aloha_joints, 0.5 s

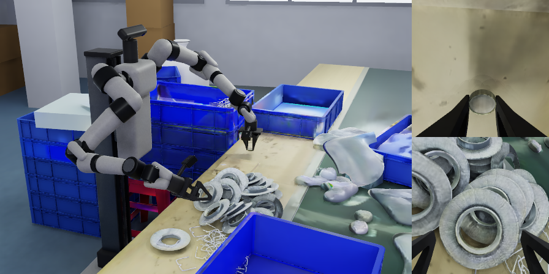R joints 32 46 41 -123 14 8 -60, 431 -354 84, 69 50 -52, 71 -62 33, 89. L joints -47 62 -62 -102 -9 31 -60, 425 290 20, 1 0 -100, -100 -5 -1, 26. Camera 921 -1651 801, -32 88 -34, 94 35 0
[-0.813, 1.088, -1.086, -1.788, -0.161, 0.537, -1.055, 0.29, 0.559, 0.801, 0.715, -2.152, 0.236, 0.134, -1.041, 0.99]

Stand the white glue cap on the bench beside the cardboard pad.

[-0.772, 1.084, -1.074, -1.735, -0.169, 0.500, -1.033, 0.21, 0.515, 0.802, 0.637, -2.100, 0.201, 0.115, -1.003, 0.99]
